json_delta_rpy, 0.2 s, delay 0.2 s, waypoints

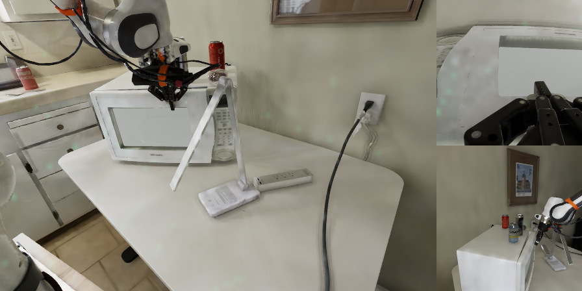R 564 82 265, 27 16 -95, -43 90 3, 0. Camera 12 -407 519, 75 43 -50, 47 -88 -5

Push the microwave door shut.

{"arm": {"position": {"x": 43.8, "y": 7.7, "z": 1.2}, "rotation": {"roll": -0.7, "pitch": -2.6, "yaw": -0.2}}}
